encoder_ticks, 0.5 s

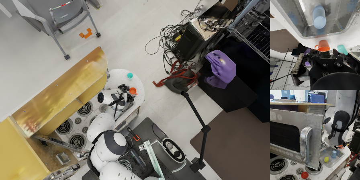R joints 13 74 -36 -92 -11 153 110, 580 -315 119, -12 -62 -78, 99 -17 -1, 88. Camera 284 -105 1478, 21 -17 -96, -64 -77 0
2198,2892,1641,1005,1922,3792,3295,88

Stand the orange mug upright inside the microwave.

2185,2944,1633,1046,1917,3823,3302,88
